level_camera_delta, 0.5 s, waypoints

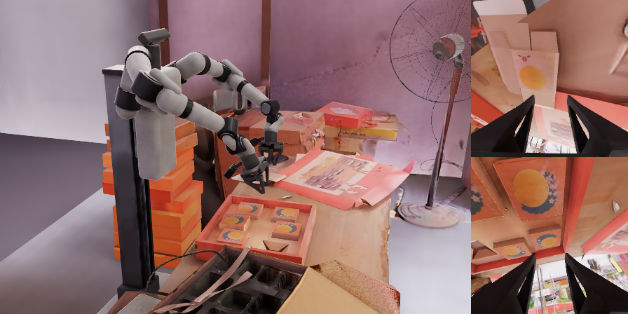R 97 685 1579, 44 90 2, 34 -19 92, 44. L 151 764 2017, 0 95 -31, 64 24 73, 51. Camera 824, 0 34 94, 100 0 0

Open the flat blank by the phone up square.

R480490553509504502492 L500500500500500500501
